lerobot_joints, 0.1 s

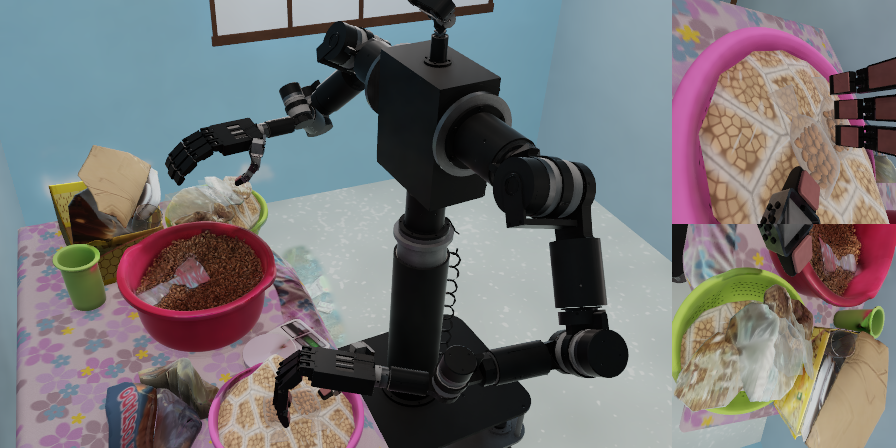R joints 118 -53 -111 -127 0 52 31, 535 -348 284, 49 74 -46, 77 -62 -17, 117, tips -38 84 167, 68 210 227, 65 238 202, 63 257 170. L joints 73 51 105 84 32 22 121, 590 419 135, 21 -85 -49, -97 -24 1, 67, tips -27 -96 159, -11 -164 174, -17 -190 153, -25 -206 123. Torso joints 54. Base. Camera 1006 1441 1367, -35 -75 -56, -91 42 0
{"right_j1.pos": 118.0, "right_j2.pos": -52.9, "right_j3.pos": -110.9, "right_j4.pos": -127.1, "right_j5.pos": 0.4, "right_j6.pos": 52.5, "right_j7.pos": 31.1, "right_grip.pos": 100, "right_thumb_x.pos": -37.6, "right_thumb_y.pos": 84.2, "right_thumb_z.pos": 167.1, "right_index_x.pos": 67.9, "right_index_y.pos": 210.3, "right_index_z.pos": 226.8, "right_middle_x.pos": 64.5, "right_middle_y.pos": 238.2, "right_middle_z.pos": 202.3, "right_ring_x.pos": 63.3, "right_ring_y.pos": 257.1, "right_ring_z.pos": 169.8, "left_j1.pos": 72.7, "left_j2.pos": 51.0, "left_j3.pos": 104.9, "left_j4.pos": 83.7, "left_j5.pos": 31.7, "left_j6.pos": 22.0, "left_j7.pos": 121.2, "left_grip.pos": 55, "left_thumb_x.pos": -26.5, "left_thumb_y.pos": -96.4, "left_thumb_z.pos": 158.9, "left_index_x.pos": -11.1, "left_index_y.pos": -163.7, "left_index_z.pos": 173.8, "left_middle_x.pos": -16.5, "left_middle_y.pos": -190.1, "left_middle_z.pos": 152.6, "left_ring_x.pos": -24.6, "left_ring_y.pos": -205.6, "left_ring_z.pos": 123.0, "t1.pos": 53.8, "forward.pos": 0.0, "left.pos": 0.0, "turn_left.pos": 0.0}

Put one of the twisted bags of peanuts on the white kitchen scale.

{"right_j1.pos": 118.0, "right_j2.pos": -52.9, "right_j3.pos": -110.9, "right_j4.pos": -127.1, "right_j5.pos": 0.4, "right_j6.pos": 52.5, "right_j7.pos": 31.1, "right_grip.pos": 100, "right_thumb_x.pos": -37.4, "right_thumb_y.pos": 84.4, "right_thumb_z.pos": 166.8, "right_index_x.pos": 67.9, "right_index_y.pos": 210.3, "right_index_z.pos": 226.8, "right_middle_x.pos": 65.0, "right_middle_y.pos": 238.3, "right_middle_z.pos": 202.3, "right_ring_x.pos": 63.7, "right_ring_y.pos": 257.2, "right_ring_z.pos": 169.8, "left_j1.pos": 73.0, "left_j2.pos": 52.1, "left_j3.pos": 104.3, "left_j4.pos": 82.0, "left_j5.pos": 31.8, "left_j6.pos": 23.4, "left_j7.pos": 122.4, "left_grip.pos": 39, "left_thumb_x.pos": -26.9, "left_thumb_y.pos": -96.2, "left_thumb_z.pos": 159.2, "left_index_x.pos": -13.4, "left_index_y.pos": -152.8, "left_index_z.pos": 164.9, "left_middle_x.pos": -18.2, "left_middle_y.pos": -167.5, "left_middle_z.pos": 134.9, "left_ring_x.pos": -34.4, "left_ring_y.pos": -184.6, "left_ring_z.pos": 109.0, "t1.pos": 53.8, "forward.pos": 0.0, "left.pos": 0.0, "turn_left.pos": 0.0}
